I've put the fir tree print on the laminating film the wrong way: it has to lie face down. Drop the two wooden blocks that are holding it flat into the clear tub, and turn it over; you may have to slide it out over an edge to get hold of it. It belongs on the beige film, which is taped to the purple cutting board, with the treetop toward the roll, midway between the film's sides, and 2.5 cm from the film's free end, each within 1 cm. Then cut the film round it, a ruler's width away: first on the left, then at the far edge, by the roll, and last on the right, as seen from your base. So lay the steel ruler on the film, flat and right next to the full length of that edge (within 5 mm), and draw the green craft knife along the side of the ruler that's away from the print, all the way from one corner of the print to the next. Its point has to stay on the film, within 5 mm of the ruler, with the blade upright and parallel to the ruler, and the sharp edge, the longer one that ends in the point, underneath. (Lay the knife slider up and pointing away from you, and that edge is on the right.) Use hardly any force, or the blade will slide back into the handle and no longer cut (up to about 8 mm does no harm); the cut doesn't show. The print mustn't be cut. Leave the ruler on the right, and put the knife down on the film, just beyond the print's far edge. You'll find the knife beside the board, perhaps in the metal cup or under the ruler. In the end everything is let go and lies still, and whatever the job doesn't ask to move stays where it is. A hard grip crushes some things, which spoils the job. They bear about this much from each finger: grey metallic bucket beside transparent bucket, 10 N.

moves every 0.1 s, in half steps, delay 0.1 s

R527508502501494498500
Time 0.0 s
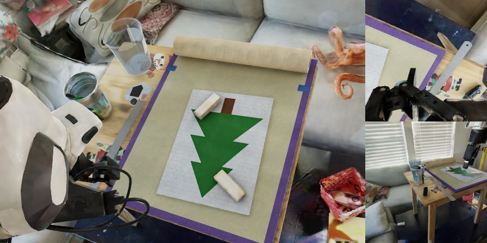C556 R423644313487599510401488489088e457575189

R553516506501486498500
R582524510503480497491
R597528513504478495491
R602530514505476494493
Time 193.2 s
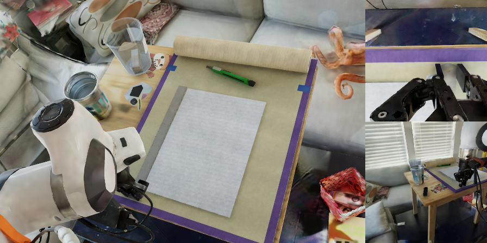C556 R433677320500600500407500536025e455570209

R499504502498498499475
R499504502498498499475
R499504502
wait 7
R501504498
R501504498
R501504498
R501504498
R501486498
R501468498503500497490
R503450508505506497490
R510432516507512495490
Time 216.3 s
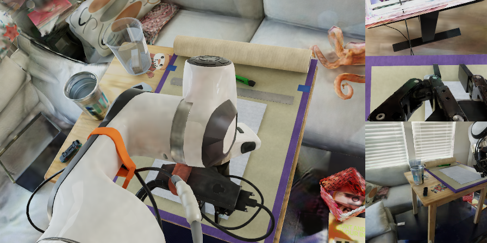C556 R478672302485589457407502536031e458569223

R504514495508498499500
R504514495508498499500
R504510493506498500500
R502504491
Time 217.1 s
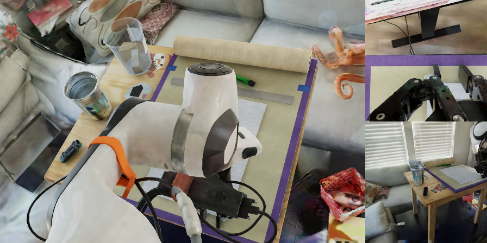C556 R479674301486591460406501535031e457569221

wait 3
R500504503
R500508503
R500510503
R500512503
R500514503
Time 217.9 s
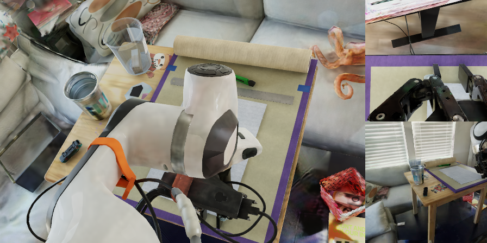C556 R479674301486591460406501535031e457569221

R500514503
R500514503
R500514503
R500514503
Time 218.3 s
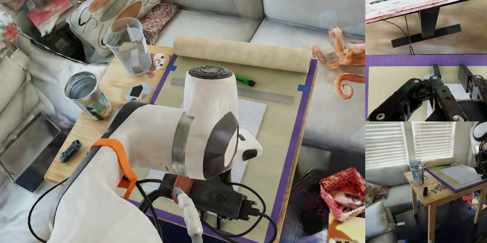C556 R479676301486591460406501535031e458569222

R500500500
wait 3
R502500501
R500500503
R502500504
R503500508
R503500508
R504500511
R505500512
R505500515
R505500515
R507500517
R505500515
R505500515
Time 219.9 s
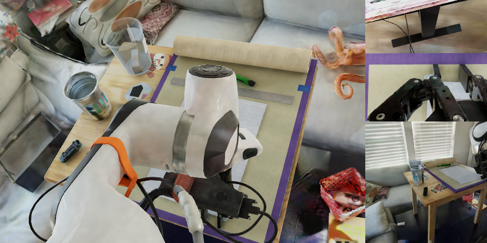C556 R479676302486591460406501535031e458569222

R505500512
R505500512
R504500511
R504500511
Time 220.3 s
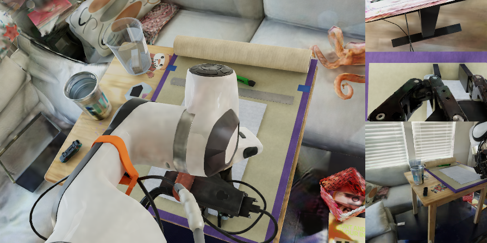C556 R479676302486591460406501535031e458569223

R503500508
R502500507
R502500504
hold
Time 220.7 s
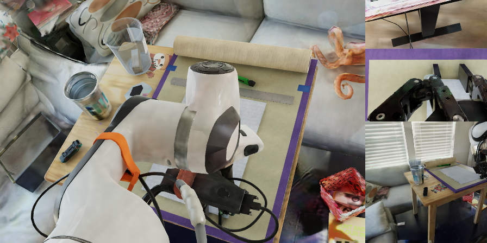C556 R480676303486591460406501535031e458569224

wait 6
R500500500
R499500502
R500500503
hold
hold
hold
hold
hold
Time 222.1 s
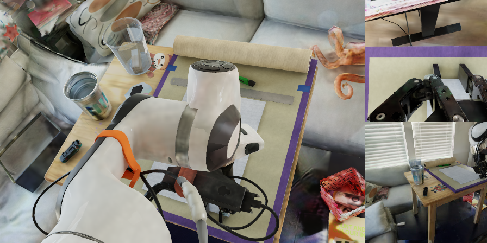C556 R480676304486591460406501535031e458569225

hold
R500500503
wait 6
R498488499
R497474495
R499456504502508501500
R501440511500514503500
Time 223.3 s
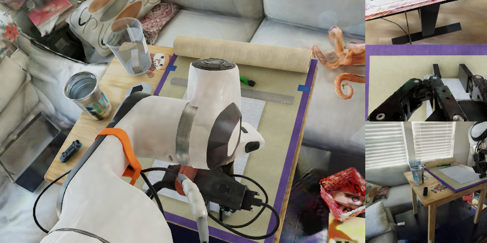C556 R481675305486591460407501535031e459569225

R505440534499528504500
R505448555499540507500
R507464575496550510500
R509476584494556513500
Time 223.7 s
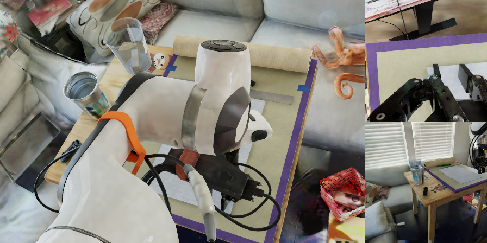C556 R483667311480591464413500549031e460570228

R512484590493558515500
R514486594493558515500
R514484594494558513500
R512480596494556513500
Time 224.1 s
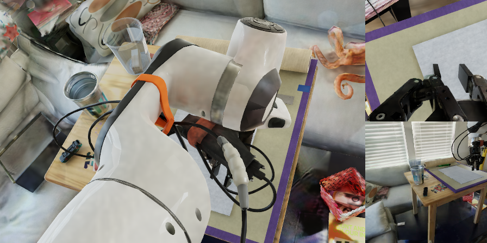C556 R486667323468590470427497568031e464571237

R511476594494556513500
R511474594494556513500
R514474594494558513500
R514474594495558515500
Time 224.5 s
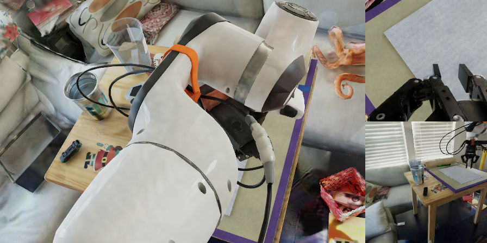C556 R489666336457588479448495586031e468575247

R514474594495556515500
R515476595495556515500
R517476597495556515500
R517478599497558513500
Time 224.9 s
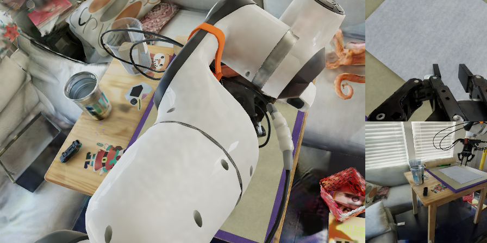C556 R492664351448585492477495597031e472579254

R520478602498558511500
R520478605498558511500
R521478603499558513500
R521478603499560513500
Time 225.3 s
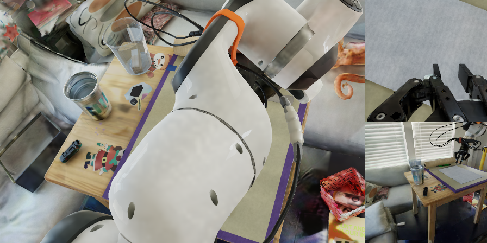C556 R495663365444583506504496600031e474582259

R523478602499560513500
R523476602499560513500
R523476602499558513500
R523476599499558513500
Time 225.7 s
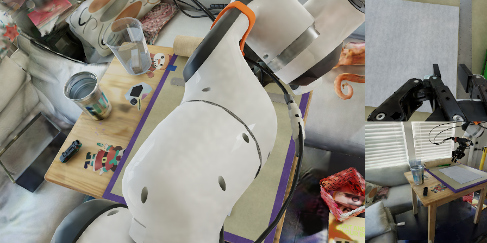C556 R499662377444581519528497596031e476584263

R514478576499542510500
R510486567499538510500
R509492563499536510500
R507492553501530508500
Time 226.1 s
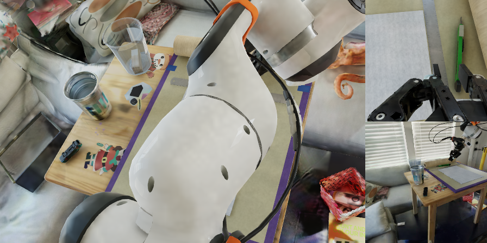C556 R502662388447579531549499587031e477587266

R503504540502522507500
R501508530502516507500
R499510523502514507500
R499508520500512506500
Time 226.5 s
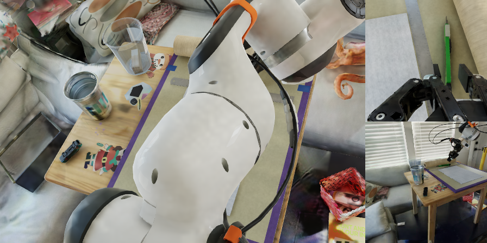C556 R503665392448579534555500584031e477588268

R497506516502510504500
R495504515502510504500
R495502512503508505500
R494504510503508505500
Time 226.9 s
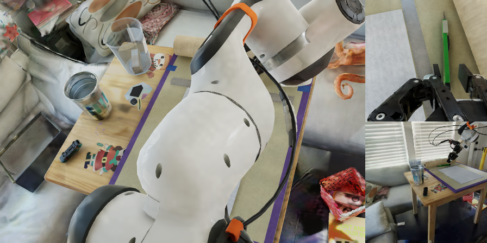C556 R503668393449579534556500583031e477589269

R493502508503508505500
R493496508503508505500
R493492505503506505500
R493488505503506505500
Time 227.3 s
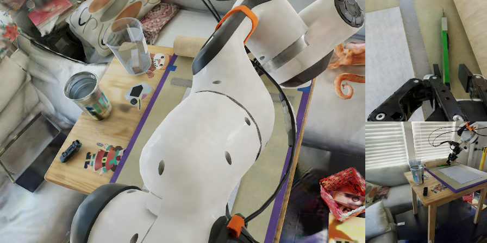C556 R503670394449579534556501583031e477590270

R493486505505506504500
R493486505505506504500
R493488502505506504500
R493490499
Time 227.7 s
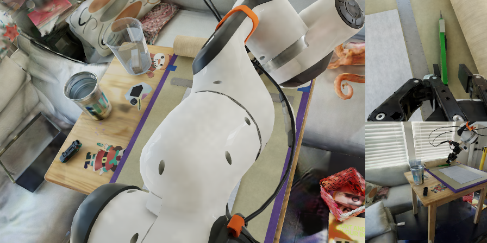C556 R503669395449578536558500582031e477590270

R494492495
R495492493
R495494493
R498496496
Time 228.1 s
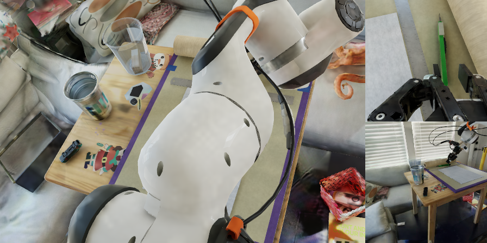C556 R502668394448577537559500581031e477589269

hold
hold
hold
hold
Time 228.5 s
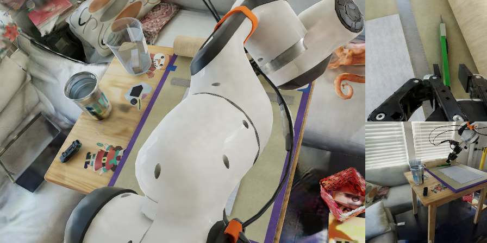C556 R502668394448577537559500581031e477589269

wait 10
R496508505498498499500
R495514506
R492520509498496499500
R492526509
R495520509
R496518510
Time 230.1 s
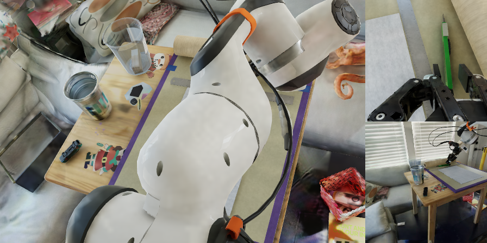C556 R500671394448577536558501581031e477589269

R496516510501496498500
R498514509
R496514510
R495514512
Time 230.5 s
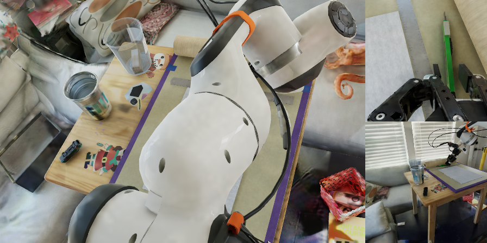C556 R500673395448577536558502581031e477590270

R495512512
R494512510
R496508510
R498506509
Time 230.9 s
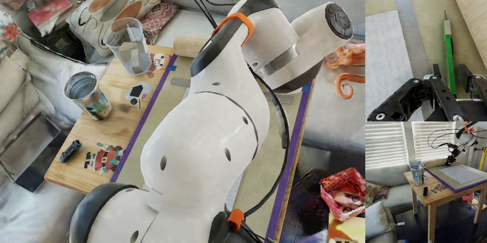C556 R499674395448577535558502581031e477591271

R499502507
R499502507
R499500507
R499500507
R500500506
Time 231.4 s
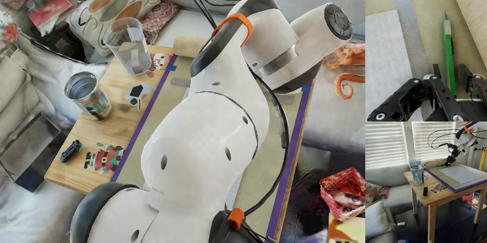C556 R499675396447577536558502582031e477591271

R502502504
hold
hold
hold
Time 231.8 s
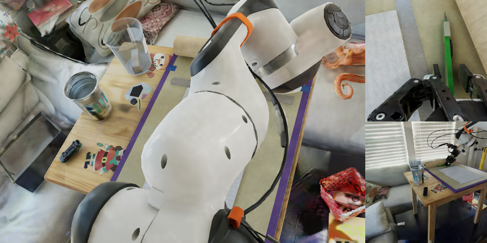C556 R499675396447577536557500582031e477591272

hold
hold
hold
R498500499500500500469
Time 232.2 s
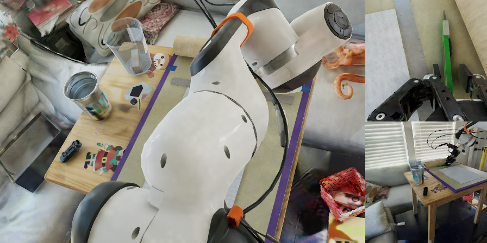C556 R499675396448577536557500582031e477591272

R498500499500500500469
R498500499500500500472
R498500499500500500481
R498500499500500500490
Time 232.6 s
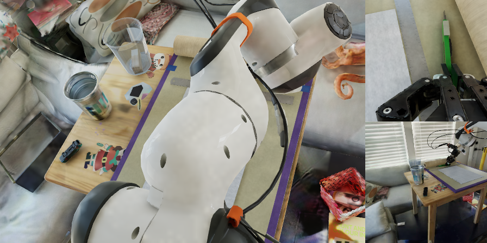C556 R499675397448577536557500582009e477591272

R498500499500500500492
R498500499500500500492
R498500499500500500493
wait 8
R498480499
R497460497498498499493
R487440499495498490493
R479424497492496482493
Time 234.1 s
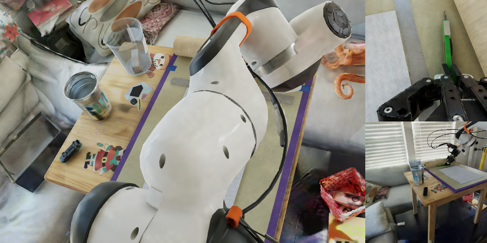C556 R499673397448577536557499582007e476591271

R463424494485492468493
R451430492480492459493
R446438492477492453493
R446444492477492451493
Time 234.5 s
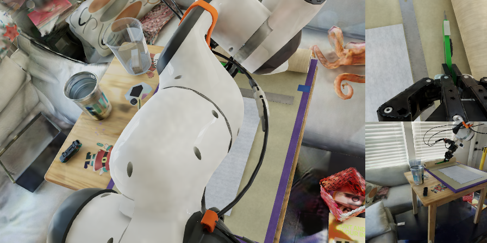C556 R493664398459586531552495585007e471588269

R451448495478492449493
R457450495478494446493
R461450493476494448493
R464446493476494448493
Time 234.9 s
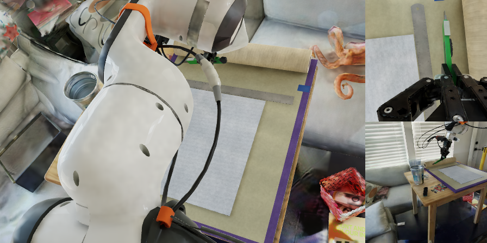C556 R481656398484597520544489589007e462586269

R466444494476494448493
R467446498478496446493
R476454503481498452493
R481462507483498456493
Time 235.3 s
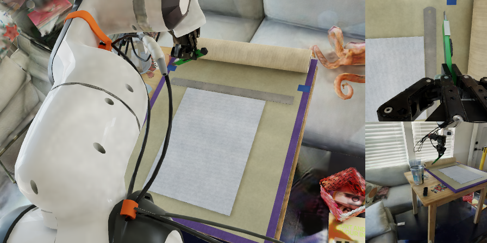C556 R472648397506599511536488593007e456587270

R499476507488502468493
R515484507491504479493
R524490505493506486493
R528492501495506490493
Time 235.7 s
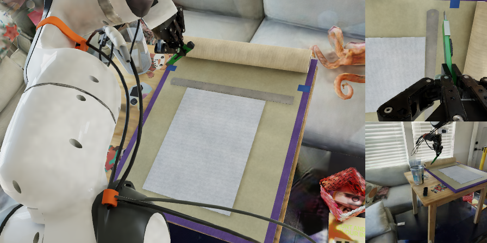C556 R469646398516598507533488594007e452589273

R525492498497506492493
R521492497497504492493
R514492499497504495493
R508496499
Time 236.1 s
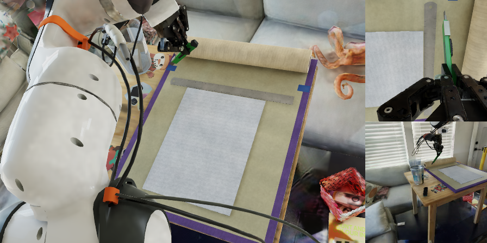C556 R472645398519598506534488593008e452590274

hold
hold
hold
hold
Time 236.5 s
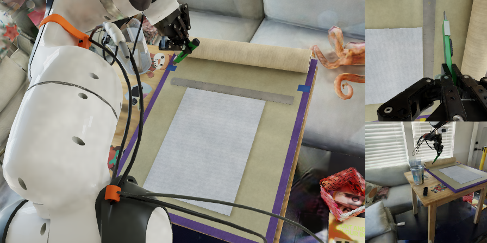C556 R473645398520598505535488593008e452591275

R496500499
R496500499
hold
hold
hold
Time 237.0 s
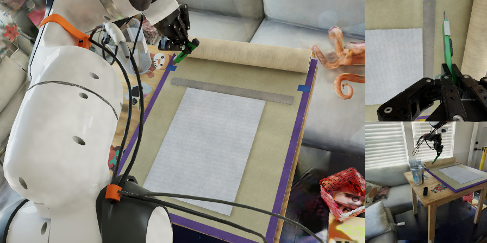C556 R472645398520598505535488593008e452591275

hold
R503514497e505496497
R504542498e521494494
R501568498e533492492
R498570499e535490488
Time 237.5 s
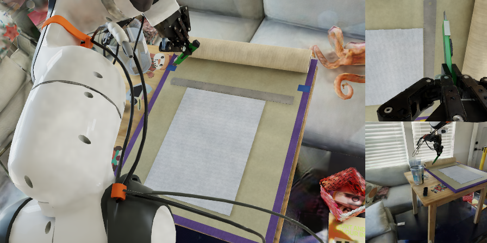C556 R473649398520598504535489593008e454591275

R497550500e523488486
R496526499
R494510498
R493504499
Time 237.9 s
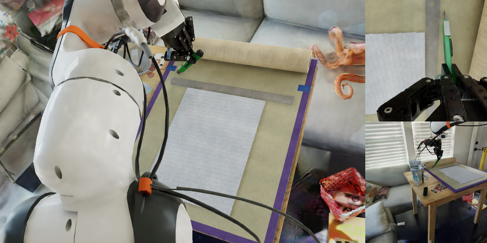C556 R473654398520598503535490593008e457591276

R494504498
R497504497
R500504494
R501504493
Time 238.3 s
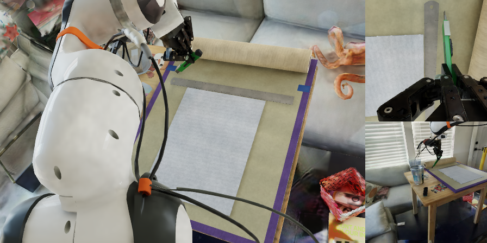C556 R472655399520598505535489593007e457591275

R500502494
hold
hold
hold
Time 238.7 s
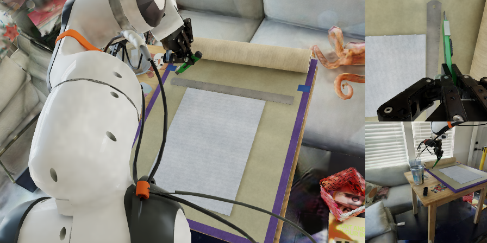C556 R472655398520598505534488593007e457589274

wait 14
R505506504
R509510502497500500493
R514514502
R513512501
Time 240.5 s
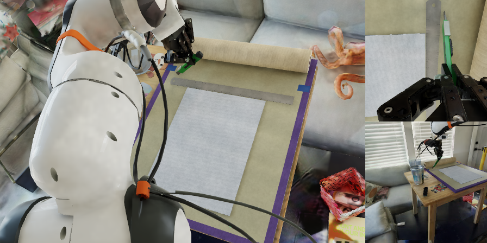C556 R473655398520598505535488593007e457590274

R510508501
R506504500
hold
hold
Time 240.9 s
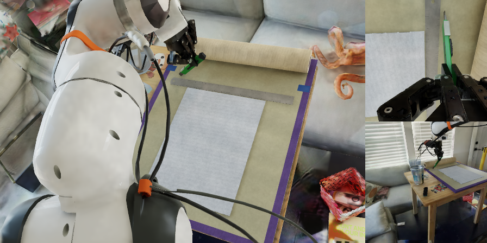C556 R474657398520598504536489593007e458590275

R507502498496498502493
R513504498
R517508496495498503493
R514506493495498503493
R508504494495498503493
R501502493495498503493
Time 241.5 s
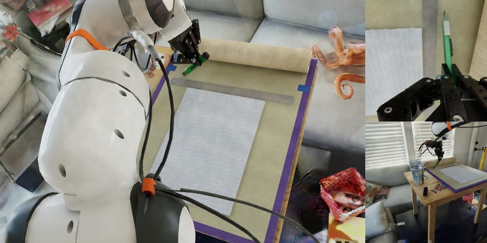C556 R477657399520598504536489593007e458591275

R497500492495498503493
R495500490495498503493
R502502489493498505493
R506504490493498505493
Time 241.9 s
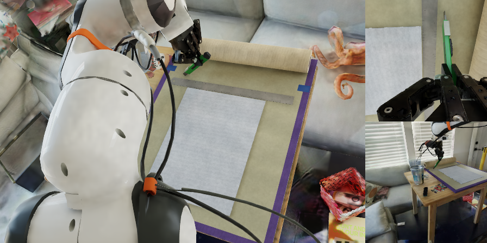C556 R477657398520598503535490593007e459591276

R511506491495498506493
R508508494498500506493
R502508494498500506493
R498506496
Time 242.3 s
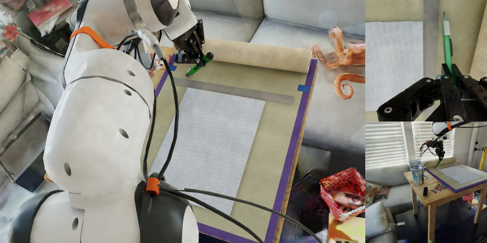C556 R479657398520598502535491593007e459592276

R495506496
R495506496
R500508494496500505493
R505512494496500505493
R509512492496500505493
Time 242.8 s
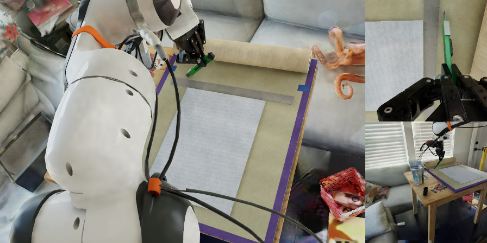C556 R479658397519598501535492593007e460592276

R509512492
R508512494
R505510494
R502508494
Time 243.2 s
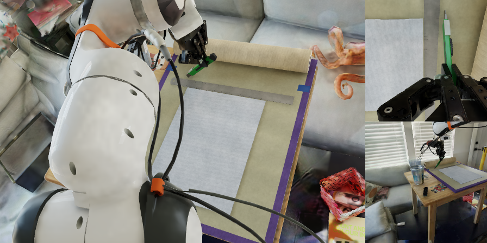C556 R480658397517598501535493594007e460592276

R501508496
R507508492
R512508492496500502493
R516508490
R519506490
R521504491496500502493
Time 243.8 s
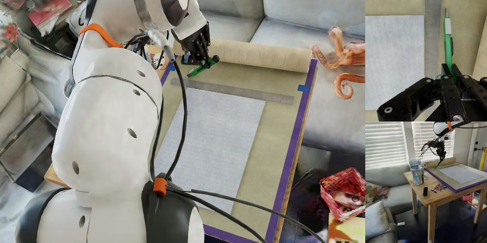C556 R482659397517599500535494594007e461592276

R522504490
R522504490
R522504493
R522504493496500499493
